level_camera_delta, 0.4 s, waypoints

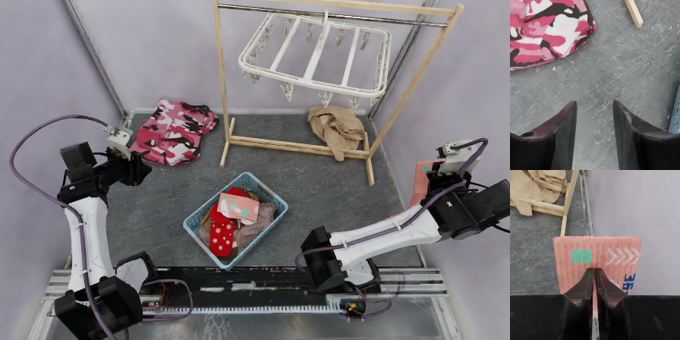R 456 548 377, 17 25 95, 95 -31 -8, 2. L -316 654 467, 38 43 82, 91 -1 -42, 32. Camera 891, 2 82 57, 100 -2 0

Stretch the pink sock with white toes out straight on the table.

R497516541498490500498 L500500500500500500499
